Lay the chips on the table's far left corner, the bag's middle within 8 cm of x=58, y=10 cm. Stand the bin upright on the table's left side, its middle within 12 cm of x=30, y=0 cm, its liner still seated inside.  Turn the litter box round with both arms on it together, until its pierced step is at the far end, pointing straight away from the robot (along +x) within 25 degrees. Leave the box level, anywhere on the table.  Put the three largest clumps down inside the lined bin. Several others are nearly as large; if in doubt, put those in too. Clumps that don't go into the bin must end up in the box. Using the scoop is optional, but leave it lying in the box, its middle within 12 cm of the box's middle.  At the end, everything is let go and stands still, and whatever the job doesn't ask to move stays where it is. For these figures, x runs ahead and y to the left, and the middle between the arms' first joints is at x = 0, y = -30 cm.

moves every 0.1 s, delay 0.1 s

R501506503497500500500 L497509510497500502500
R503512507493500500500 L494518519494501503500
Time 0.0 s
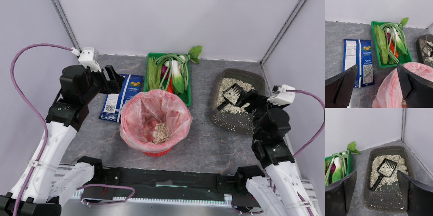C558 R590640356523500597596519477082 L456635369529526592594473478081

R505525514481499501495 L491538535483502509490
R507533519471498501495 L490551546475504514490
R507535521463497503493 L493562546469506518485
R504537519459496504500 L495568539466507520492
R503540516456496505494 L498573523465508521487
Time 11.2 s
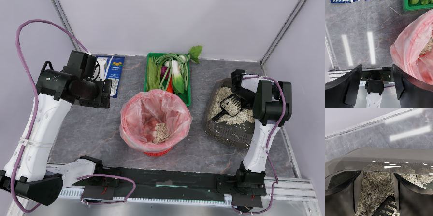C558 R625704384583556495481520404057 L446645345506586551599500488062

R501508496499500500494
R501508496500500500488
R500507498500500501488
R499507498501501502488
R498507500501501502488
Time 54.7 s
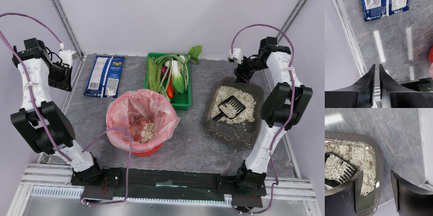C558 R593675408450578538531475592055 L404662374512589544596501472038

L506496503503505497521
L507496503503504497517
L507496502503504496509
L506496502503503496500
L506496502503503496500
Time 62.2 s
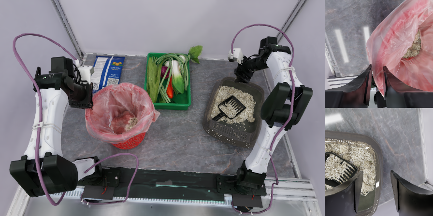C558 R593675408451578538531475592055 L429661353511589543599493488020

L453492537506511507490
L452492537506511507490
L452492538506512507490
L453493536506512506490
L460496531505511506490
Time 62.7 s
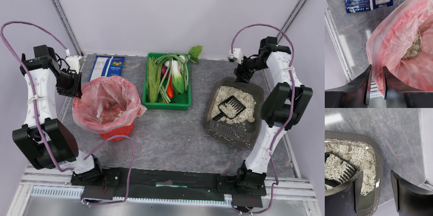C558 R593675408451578538531475592055 L414661368516589543597493477020

L465498526505510506490
L474499517504508506490
L478499512503506506490
L482499508503504507540
L483499506503502507540
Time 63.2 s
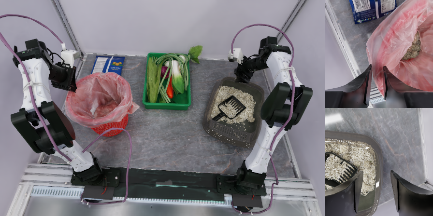C558 R593675408451578538531475592055 L409662374521588543595493469024

L487498504503501507533
L491497500502500506500
L493497497501500505500
L493497496501499505500
L492497495501499504500
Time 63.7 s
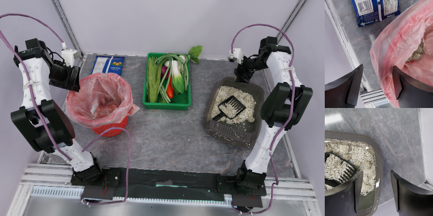C558 R593675408451578538531475592055 L408662376520587545595495468058

L492496495501499504500
L493495496501499504500
L493495496501499504500
L494495496501499504500
L495495497502500504500
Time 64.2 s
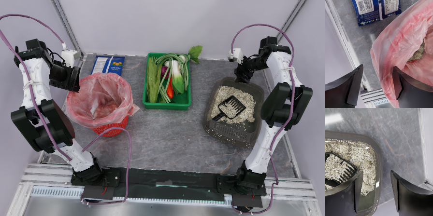C558 R593675408451578538531475592055 L407663375518588544595496468058

L497495497502500503500
L498497499
hold
hold
hold
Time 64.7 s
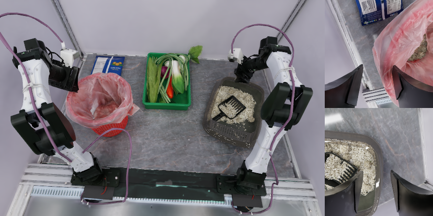C558 R593675408451578538531475592055 L406661375516587547595500468058

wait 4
R499504502503499499500 L501492500
R498509503506497499500 L501482500
R496517506513493498500 L510460498
R494526510518489497500 L519442497
R492530515519489497500 L544444490499501498500
R491528521520489498500 L568457483497503496500
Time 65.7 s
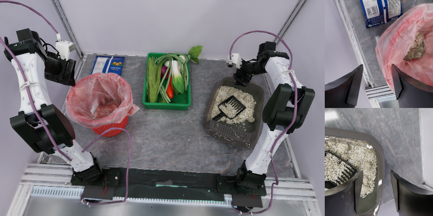C558 R593681406451577542525466591055 L408645376513585552595505468058

R490523523516492500500 L588480476497506493500
R488519521512494501500 L592485472501507494500
R488515519508495501500 L590489472506508493500
R487519515505496502500 L588491478510510493500
R488523509501497502500 L587495486512511492495
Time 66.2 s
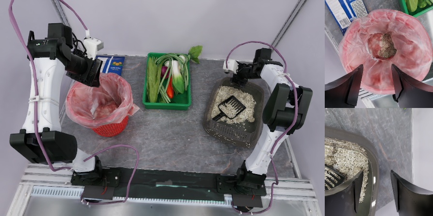C558 R592684412452572550519453586055 L442641365527583548587500451058

R490525506499497503500 L587497491513511491495
R492527502497498503494 L587497494514510490487
R493528500496498503494 L587495495515510489489
R493526500497498503487 L587495496515510487487
R492526500497498503487 L588495497515510486488
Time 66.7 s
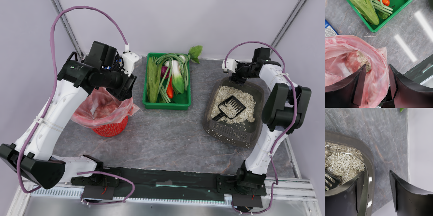C558 R591684414452571552518450585048 L476644356546575548572501431043

R493524499496498503487 L589498497514510485487
R494516499497498502487 L590499497514510484487
R496504500499499501487 L592503498513511483487
R499496500501500501487 L593508498512511483487
R500494501502500500487 L595511497511512482487
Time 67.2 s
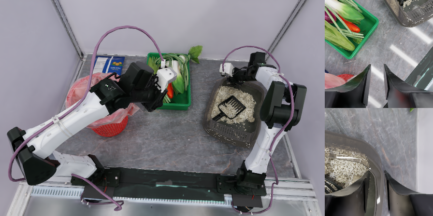C558 R589691414449571548518454587024 L508650349565562544555501417020

R500495500501500500487 L596510495511513480489
R501495499501500500489 L597507494510514479491
R501496498500500500491 L597505492510515478493
R500498496499500500493 L598504490508514478495
R500498495498500500494 L598505487507514479500
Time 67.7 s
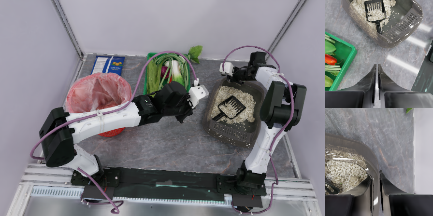C558 R589691415449570549518453586010 L540662344580549535539502408000

R500498496498500500495 L598507485506512481500
R500498496498500500495 L598503484505509482500
R500498496499500500504 L595504485504505484500
R500498496 L589509485503502486500
R501498496 L569512489502500488500
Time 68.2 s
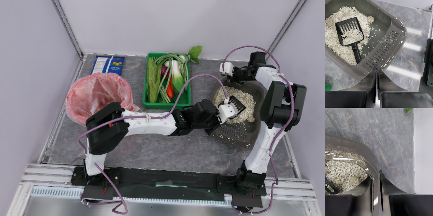C558 R589691415448570549518453586010 L572676337588541524526502403000

R501498497 L550515493501498490500
R501498498 L529505497500497491500
R501498499 L520491500501497491500
R501498500 L516481499501498491500
R501498501 L515477498501499491500
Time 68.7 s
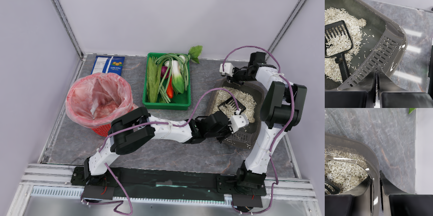C558 R589691413448571548518454587010 L581686336588540525527502404000

R502498502 L514480497500499492500
R501498503 L514481496500499492500
R501498503 L513482496500499493500
R500498503 L512484496500499493500
R501498503 L508492496500500496500
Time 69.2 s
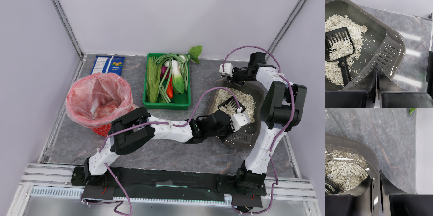C558 R589691413448571548517454587010 L584681335590534526527501404000

R501498503 L503500498
R501498503 L500504501
R501498502 L499505501
R501498503 L499503501
R501498502
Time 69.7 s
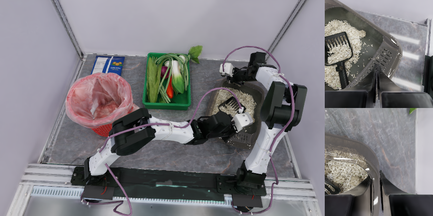C558 R589691413448571548517454587010 L585681334591533526527500404000

R501498502
R501499502
R500499502 L499506500
R500500502 L500512499
R500501502 L500522498
R501502502 L500530497
R501503502 L499530496
R501503502 L497528496
